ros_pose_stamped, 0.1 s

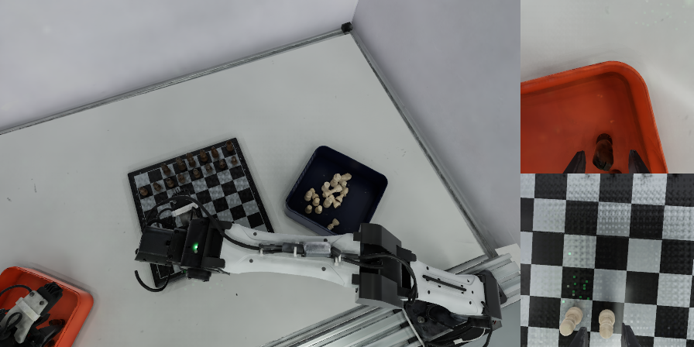R 315 56 60, 40 5 -91, 7 -100 -2, 25. L 256 384 52, 21 -31 -93, -83 -55 -1, 32. Camera 127 -12 771, 36 -14 -92, -36 -93 0
right_pose: {position: {x: 0.3151, y: 0.0562, z: 0.0604}, orientation: {x: -0.978, y: -0.031, z: -0.206, w: 0.018}}
right_gripper: {position: 0.0255}
left_pose: {position: {x: 0.2561, y: 0.3842, z: 0.0520}, orientation: {x: 0.864, y: -0.465, z: 0.172, w: 0.089}}
left_gripper: {position: 0.0320}

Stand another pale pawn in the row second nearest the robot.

right_pose: {position: {x: 0.3091, y: 0.0413, z: 0.0941}, orientation: {x: -0.977, y: -0.043, z: -0.207, w: 0.017}}
right_gripper: {position: 0.0262}
left_pose: {position: {x: 0.2617, y: 0.3790, z: 0.0878}, orientation: {x: 0.868, y: -0.457, z: 0.175, w: 0.089}}
left_gripper: {position: 0.0329}
